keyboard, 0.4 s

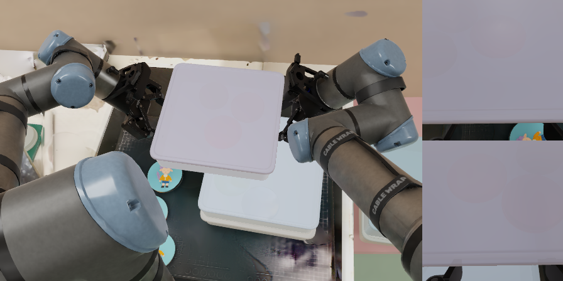R 94 814 511, -56 82 11, 18 0 98, 87. L -179 812 526, 60 80 -11, -18 0 -98, 87. Camera 987, -7 86 50, 100 8 0

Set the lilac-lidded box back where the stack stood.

R> a16 w16 q1 L> a16 w14 x1
